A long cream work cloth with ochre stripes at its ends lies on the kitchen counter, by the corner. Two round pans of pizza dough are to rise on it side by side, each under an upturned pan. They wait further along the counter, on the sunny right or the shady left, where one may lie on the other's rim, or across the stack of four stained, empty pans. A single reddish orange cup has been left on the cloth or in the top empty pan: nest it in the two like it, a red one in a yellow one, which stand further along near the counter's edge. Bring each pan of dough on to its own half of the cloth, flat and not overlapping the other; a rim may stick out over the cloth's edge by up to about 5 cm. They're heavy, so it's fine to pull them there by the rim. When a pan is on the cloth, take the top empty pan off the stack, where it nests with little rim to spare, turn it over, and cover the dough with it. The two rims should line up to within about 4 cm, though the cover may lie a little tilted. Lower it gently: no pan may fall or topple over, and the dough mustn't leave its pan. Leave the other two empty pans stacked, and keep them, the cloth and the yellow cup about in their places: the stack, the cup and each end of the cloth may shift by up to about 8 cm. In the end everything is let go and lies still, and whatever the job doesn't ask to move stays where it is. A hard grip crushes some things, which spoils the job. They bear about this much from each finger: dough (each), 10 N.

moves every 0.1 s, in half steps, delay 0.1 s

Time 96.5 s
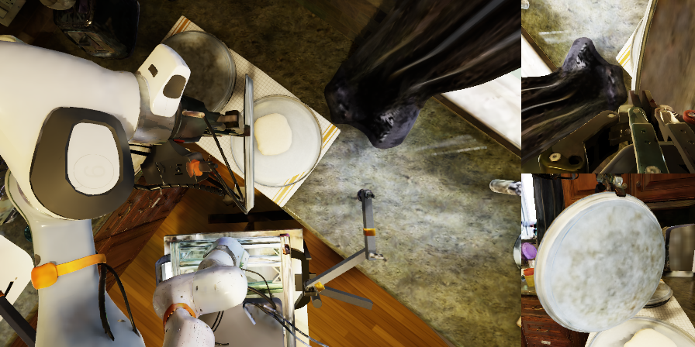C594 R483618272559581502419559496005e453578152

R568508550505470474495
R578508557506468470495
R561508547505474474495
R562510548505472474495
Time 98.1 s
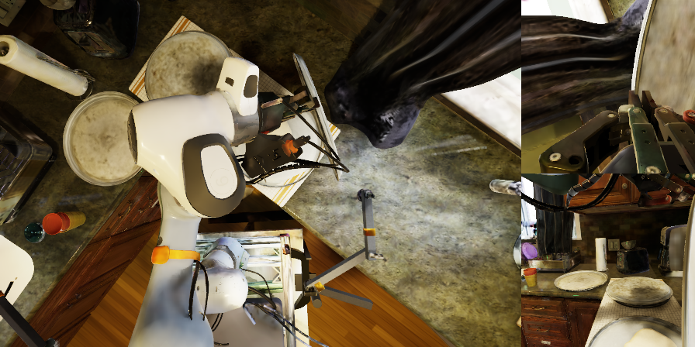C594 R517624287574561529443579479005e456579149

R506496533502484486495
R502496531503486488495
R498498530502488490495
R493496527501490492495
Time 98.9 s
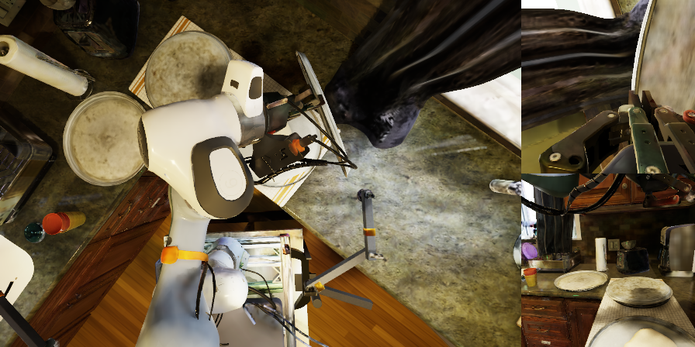C594 R519623288574558533446581477005e456579149

R492500518500496496495
R494502515
R496500509
R500498506
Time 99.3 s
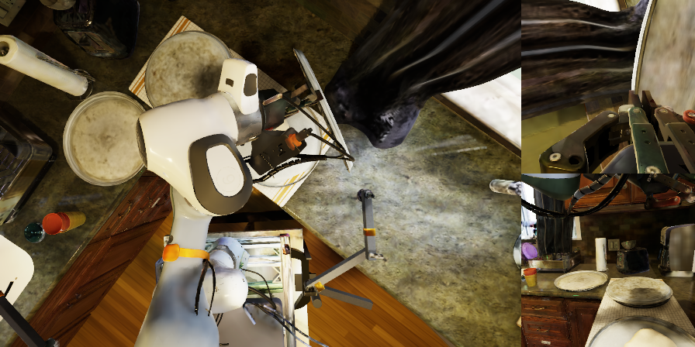C594 R518624290575557535449582475005e456579149

R503494503
R504494502
R504494502
R503498499
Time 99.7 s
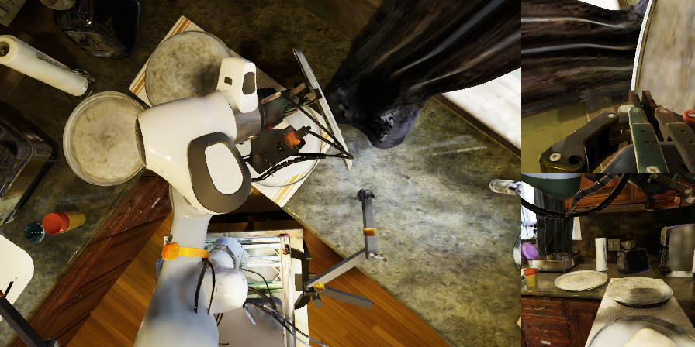C594 R517623291575556535449583475005e456579150

R503500499
hold
hold
hold
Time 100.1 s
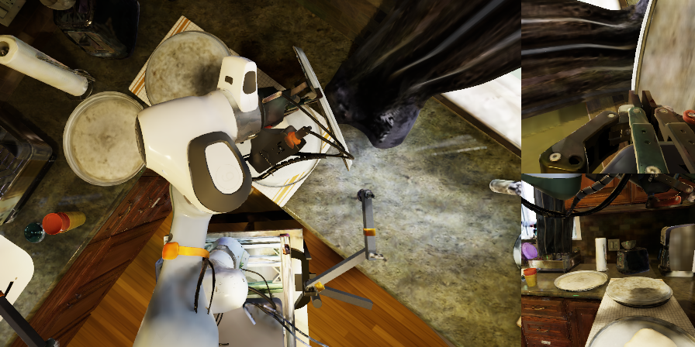C594 R518623291575556535449583476005e456579150

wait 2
R497522501
R493546506
R492564508
R491576507
R491572507
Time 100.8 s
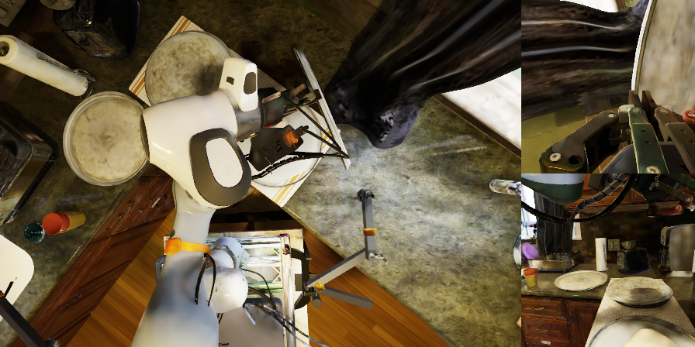C594 R518628292576556533449583476005e456578152

R494562504
R472550488502496501520
R450542475502496501520
R427542463502496501540
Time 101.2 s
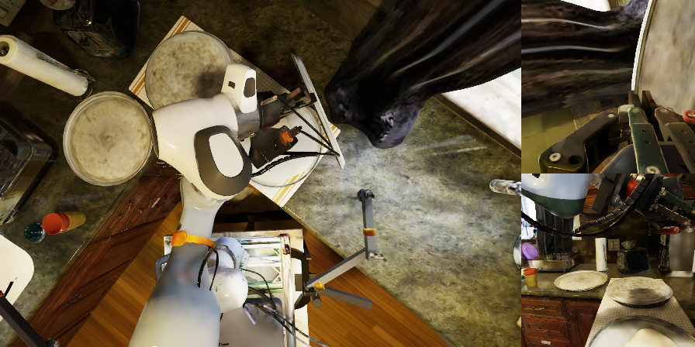C594 R516636293576556533450583476009e455578155

R412548450501496503532
R431544447501498503523
R433550442500498504514
R435556438498500504506
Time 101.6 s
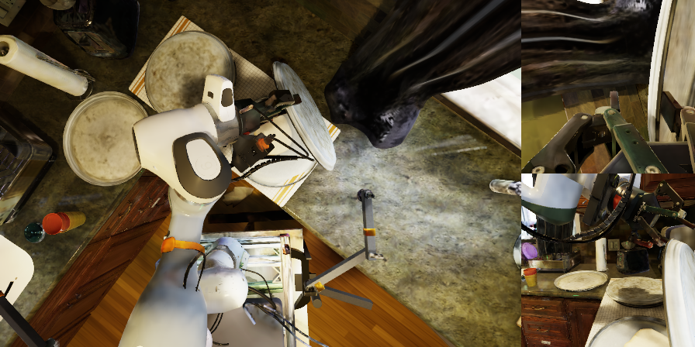C594 R506640291576555535451584476043e454578152

R434558440
R429566438
R428572439
R430576438
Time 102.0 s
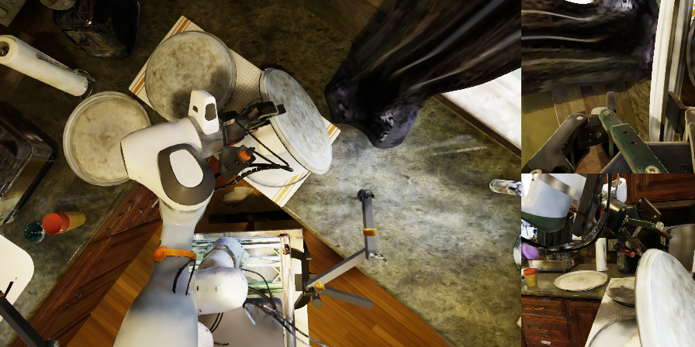C594 R496646287576554536451584476046e454579148

R432582439
R435586438
R439584438
R443588439498502506500
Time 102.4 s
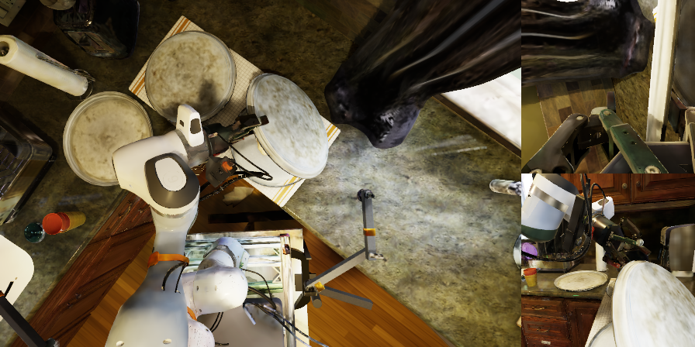C594 R486655282576554537451584476046e453579147

R447592441498504506500
R450592442496504505500
R453598446496504505500
R456602449495504502500
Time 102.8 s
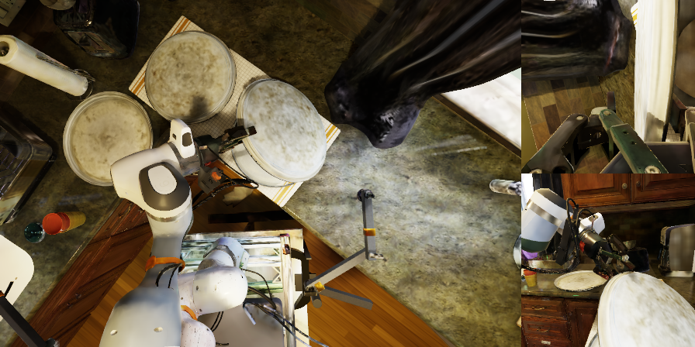C594 R478665278575554538451584477046e452579148

R461602453495506502500
R464606457495506502500
R468608458495506502500
R476596464495504502500
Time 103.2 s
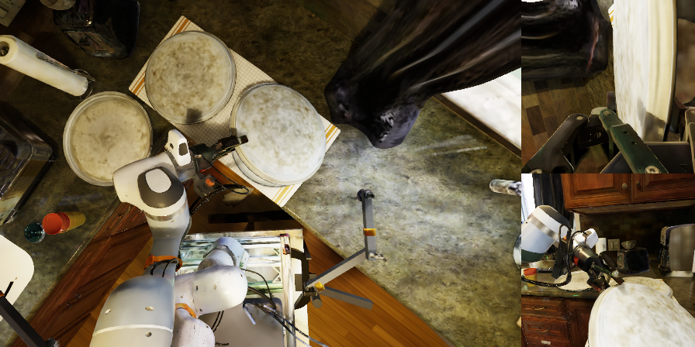C594 R471678274575555538450584477046e451578153

R480598465
R483600469
R483606469
R484612472
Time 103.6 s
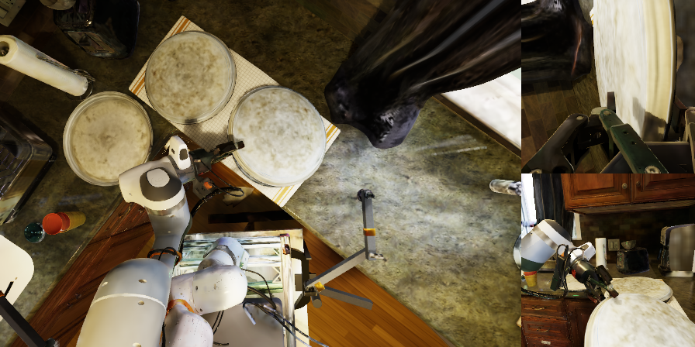C594 R467689272575555537450584477046e448576162

R484612472
R487606473
R491586475
R485560474
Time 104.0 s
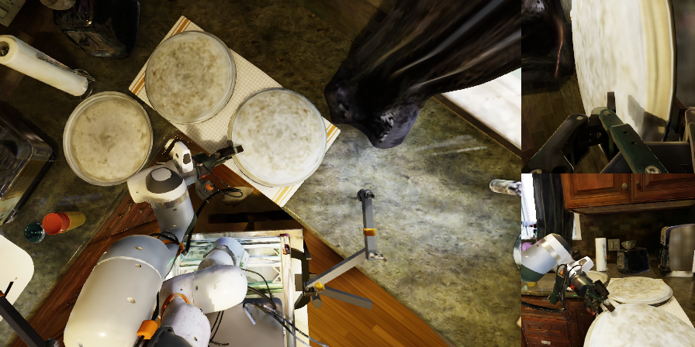C594 R464702270575555537450584477046e444576173

R476538475
R472522473
R474514469
R481512464495506502500
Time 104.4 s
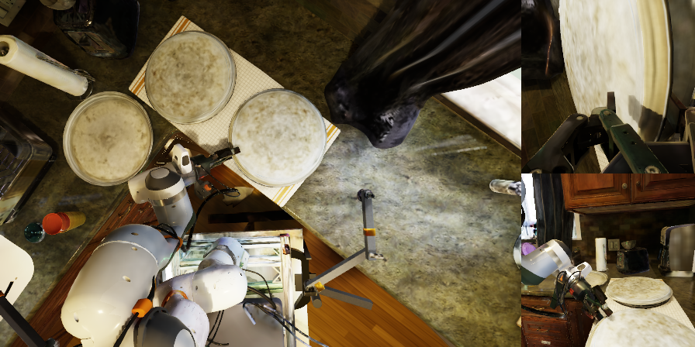C594 R460707269574555538450584476046e442576178

R491512466496508500500
R493512465496508500500
R494514463496508500500
R493516460495508502500
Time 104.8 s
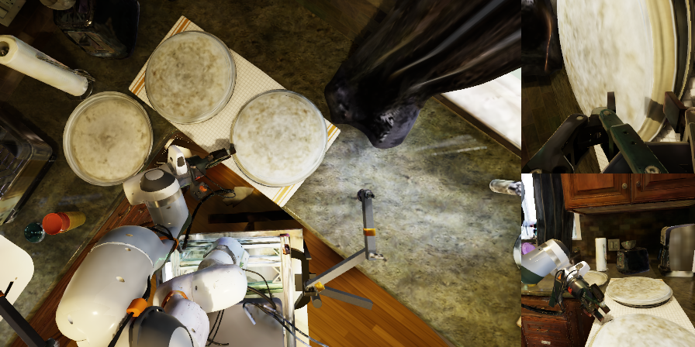C594 R457706269574555539451584476046e442576178

R491516459495508502500
R497516460493508501500
R503514462493508501500
R507514464493508501500
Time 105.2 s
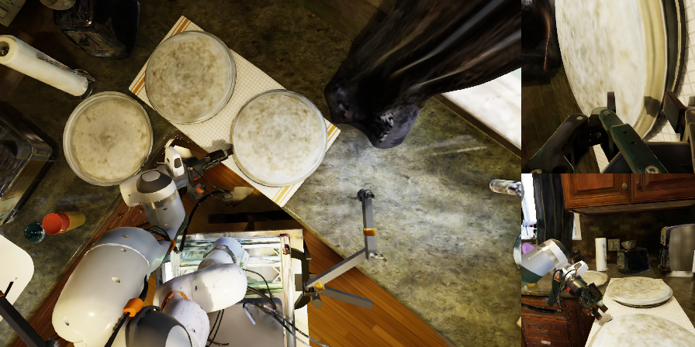C594 R455706268574555539450584477046e441576178

R508514466493506501500
R508514466493506501500
R508514466493506501500
R509514469494506500500
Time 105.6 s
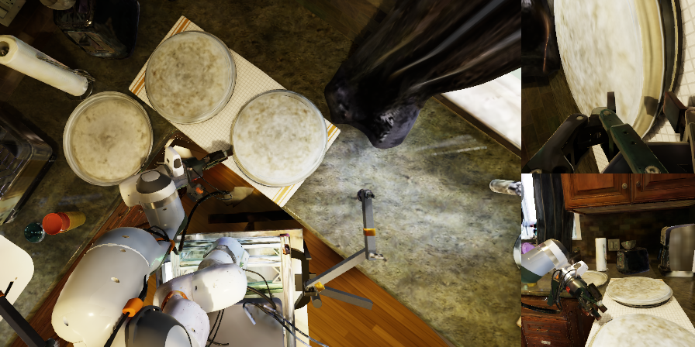C594 R454707267574555538450583477046e441576178

R508510475
R508504486
R504502495
R504498500
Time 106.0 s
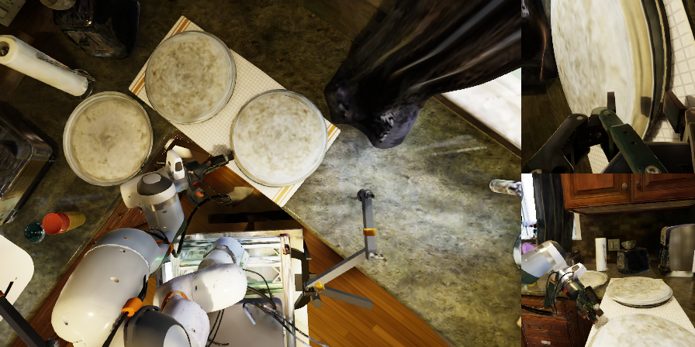C594 R455708263575556535449583476046e441576178

R504498502
R503498503
hold
hold
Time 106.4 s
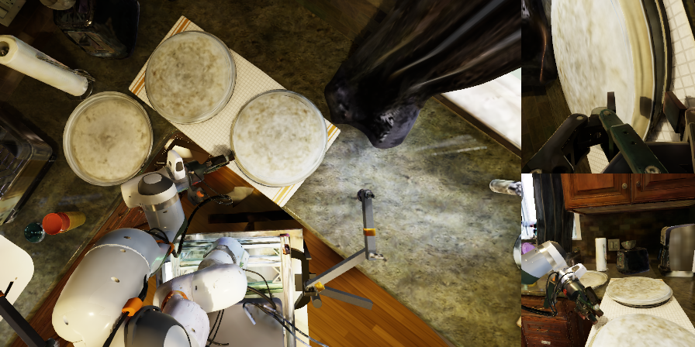C594 R456709263575556535450583476046e441576178

R498498504
R498498504
R498498504
R498498504
R498498504
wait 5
R494458498
R491416496
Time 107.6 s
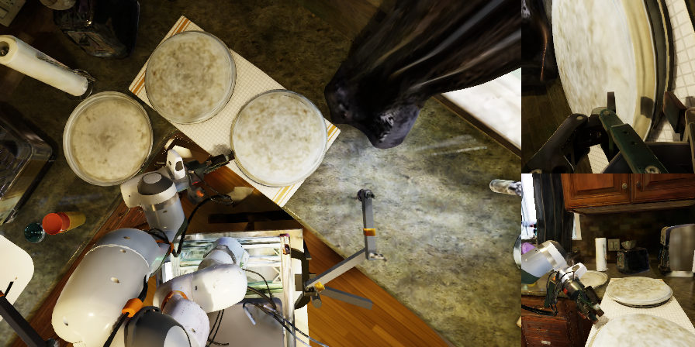C594 R456708264575556535450583476046e441576176

R488376493
R486352488
R489388485
R493432482
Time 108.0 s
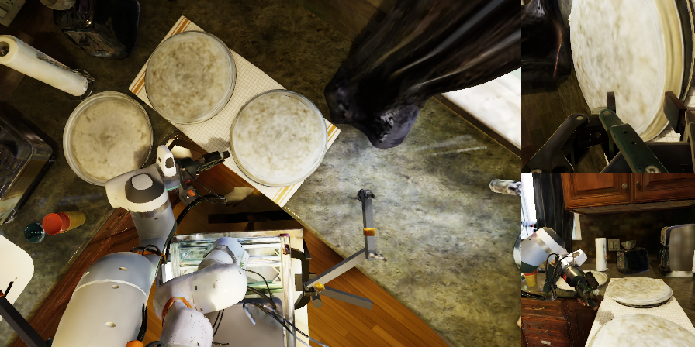C594 R454693265575556534449583476046e445576164

R497474481
R500500480
R499508482
R498508484
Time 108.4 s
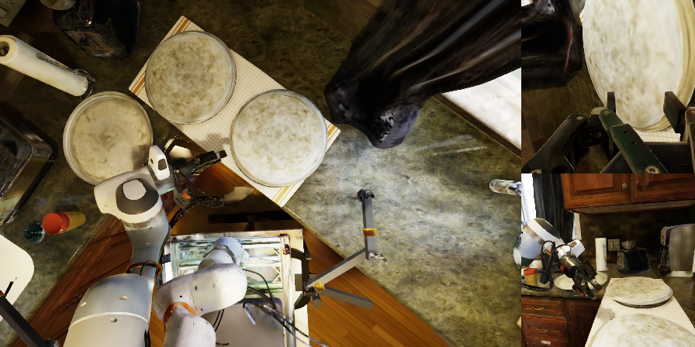C594 R454686264575556536449583476046e447577155

R498506488
R498504495
hold
hold
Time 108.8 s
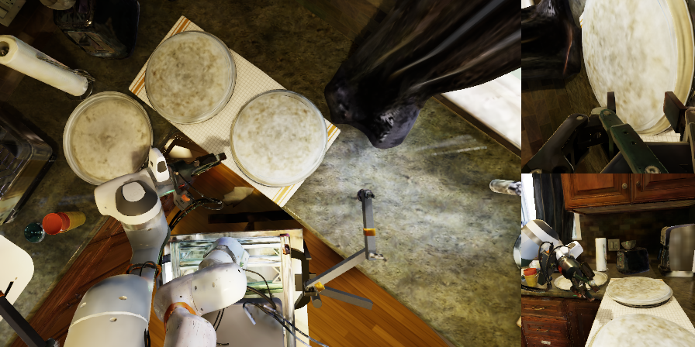C594 R453687262575556535450583475046e448577155

hold
hold
hold
hold
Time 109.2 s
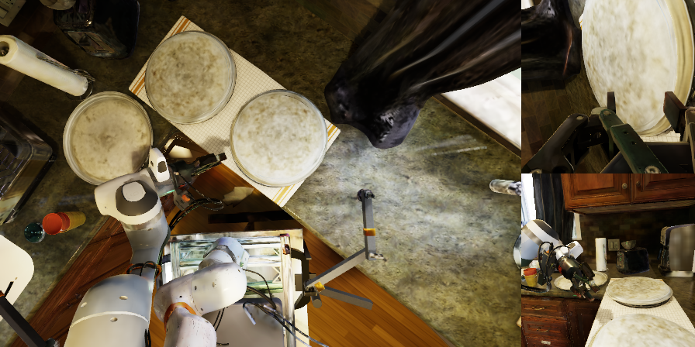C594 R453687262575556535450583476046e448577155

hold
hold
hold
hold
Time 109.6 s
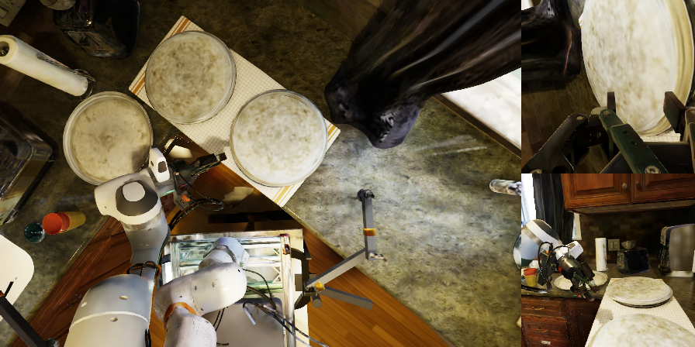C594 R453687262575556535449583476046e448577155

hold
hold
hold
hold
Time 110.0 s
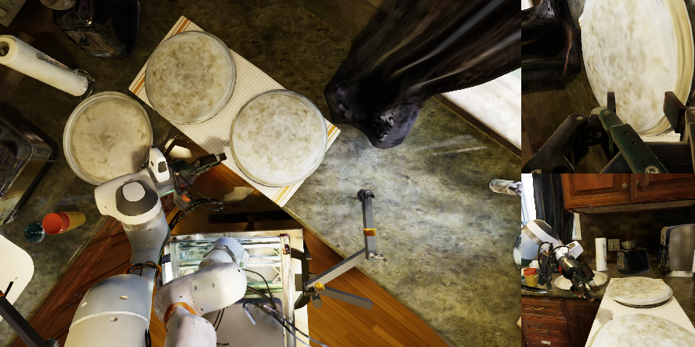C594 R453687262575556535449583476046e448577155

hold
hold
hold
hold
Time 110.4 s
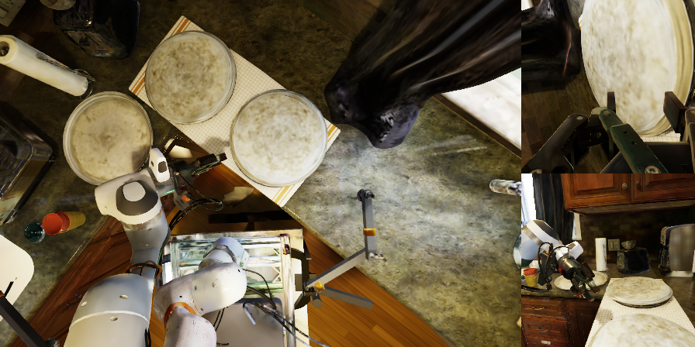C594 R453687262575556535449583476046e448577156

done
